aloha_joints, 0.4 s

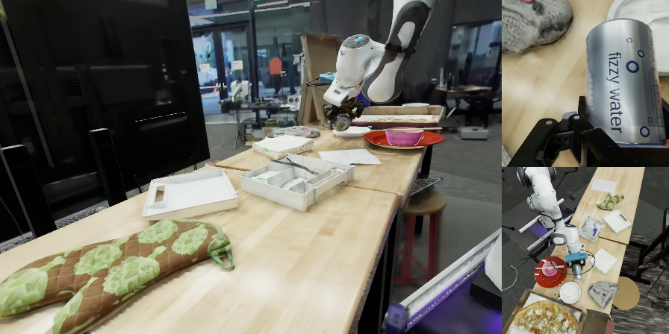R joints -8 15 -16 -125 -62 174 -105, 625 -234 80, 48 -38 -79, -62 -79 0, 66. Camera -75 581 276, 82 -47 -32, -52 -85 -9
[-0.141, 0.265, -0.287, -2.184, -1.083, 3.030, -1.829, 0.74]

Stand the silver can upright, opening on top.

[-0.146, 0.256, -0.284, -2.192, -1.084, 3.026, -1.834, 0.74]
